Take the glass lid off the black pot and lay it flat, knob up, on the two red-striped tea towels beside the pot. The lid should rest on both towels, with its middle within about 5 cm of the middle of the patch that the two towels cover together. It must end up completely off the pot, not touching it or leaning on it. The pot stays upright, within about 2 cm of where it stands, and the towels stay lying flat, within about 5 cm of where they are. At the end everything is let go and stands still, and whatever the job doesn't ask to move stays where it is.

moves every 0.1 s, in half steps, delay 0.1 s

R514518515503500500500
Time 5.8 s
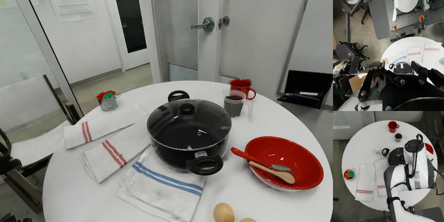C533 R464477302499596473449522583084e368377256

R528538530
R542556544506500499500
R551570553507502500500
R555572558509504501500
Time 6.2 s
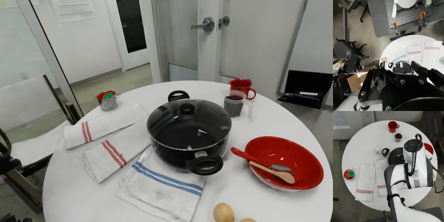C533 R467482305500597475448522583084e372377259

R557572562509504501500
R558568563509504501500
R561568563509506501500
R561566563509506501500
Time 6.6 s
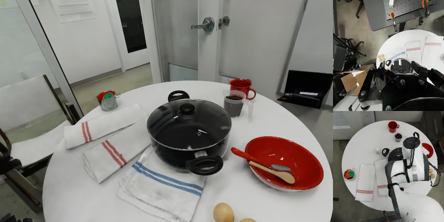C533 R474492312500598478448519583084e383377266

R561568563510506500500
R561568563510504500500
R561568563510504500500
R560568564509504501500
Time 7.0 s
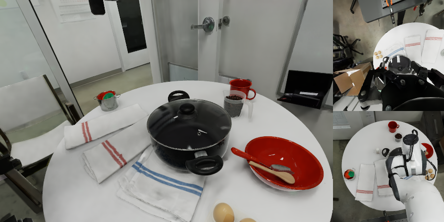C533 R481503320500598482448515584084e394379273

R560568564509506501500
R560570564510504500500
R562572565510504500500
R560572564510504500500
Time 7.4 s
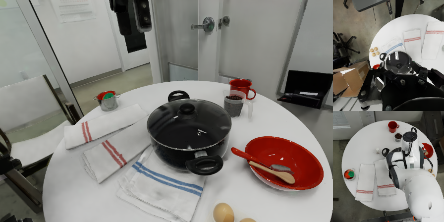C533 R489513327500599486449512585084e405384280

R558574563510504500500
R557576562510502500500
R555576561510502500500
R553580557509502501500
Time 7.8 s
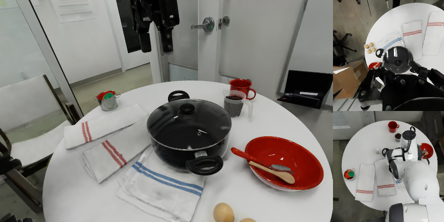C533 R496524335500599490450509586084e415390287

R551582556512502501500
R551584553512502501500
R545584547512500501500
R541578539510500500500
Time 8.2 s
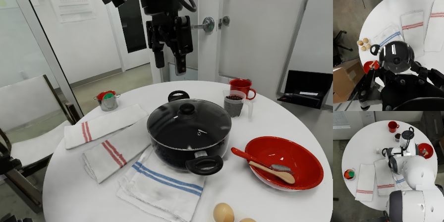C533 R501536341500600493451506587084e424398292

R536568533510500500500
R529556528509500501500
R524536522507500500500
R519528518507500500500
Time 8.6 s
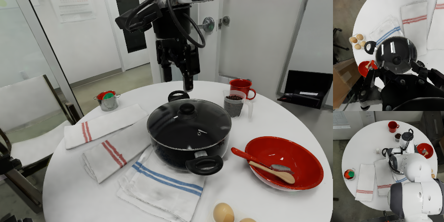C533 R505546344500600496451504587084e430405296

R516524516507500500500
R512522514507500500500
R512522511507500500500
R512520511507500500500
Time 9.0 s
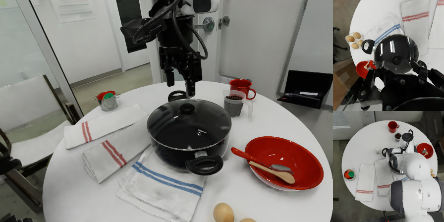C533 R506550345500600497451503587084e433408297

R512520511507500500500
R509518511
R509516511
R507512510
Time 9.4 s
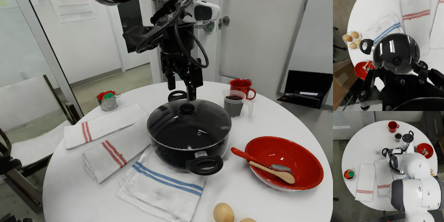C533 R506553346500600498451502587084e434410297

R509506509
R509502509
R509500509
R507500507
